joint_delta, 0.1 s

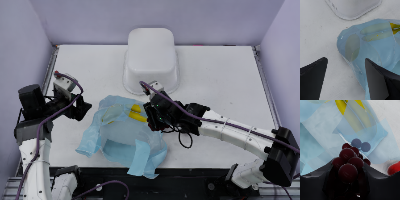R joints 57 83 65 -29 11 20, 226 5 182, 54 46 -70, 57 -82 -10, 33. L joints 15 48 52 -39 44 23, 254 262 264, 75 -52 -40, -55 -83 4, 61. Camera -168 12 974, 51 1 -86, 0 -100 -1

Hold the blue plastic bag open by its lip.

R512448390689553470467 L417559543512538530494
